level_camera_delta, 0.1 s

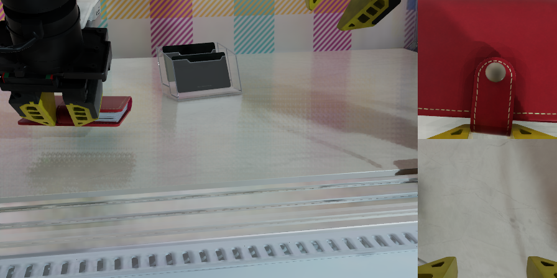R 132 50 626, -55 83 9, 83 53 18, 39. L -142 138 526, -5 84 55, 100 5 3, 20. Camera 180, 0 30 95, 100 1 0

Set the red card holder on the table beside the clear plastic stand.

R500500500500500500501 L496501530498505497489
